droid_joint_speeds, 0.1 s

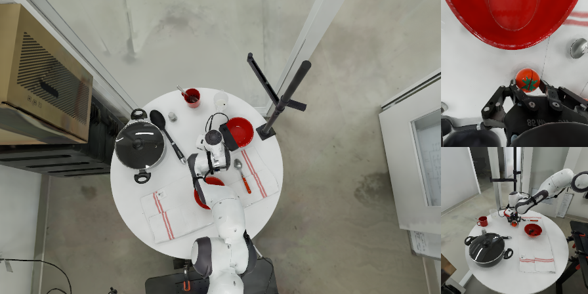R joints -25 70 22 -65 -27 130 -108, 730 -136 22, -1 1 -100, -95 -32 0, 59. Camera 470 -126 1424, 20 -3 -98, -16 -99 0

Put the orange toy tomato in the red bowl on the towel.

[-0.02, 0.00, 0.02, -0.01, 0.02, 0.01, -0.02, 0.78]
